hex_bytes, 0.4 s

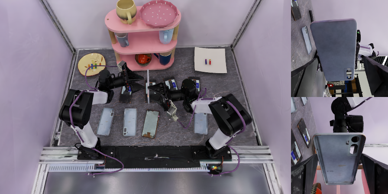R -7 791 427, -99 0 -15, 0 -100 2, 80. L -54 786 492, 97 -1 25, -1 -100 -1, 85. Camera 989, -4 89 46, 100 4 0

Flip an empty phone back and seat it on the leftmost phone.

7FD8027FF800800800371800800800800800800003
